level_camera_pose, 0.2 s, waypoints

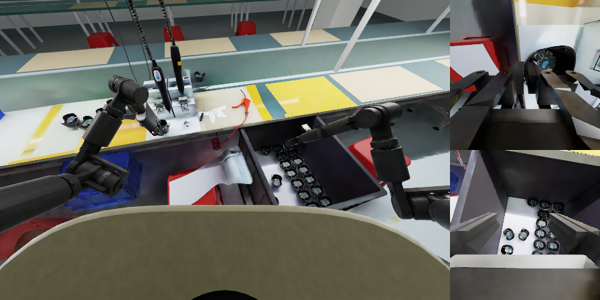R 346 596 492, -19 87 46, 92 0 40, 75. L -340 597 554, 0 96 29, -14 -28 95, 5. Base. Camera 645, 0 81 59, 100 0 0
R586649373481587546592500540075 L415649388500596529486472595005 B500500500

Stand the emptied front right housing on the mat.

R586649373481587546592500540078 L415650389500596529486471595000
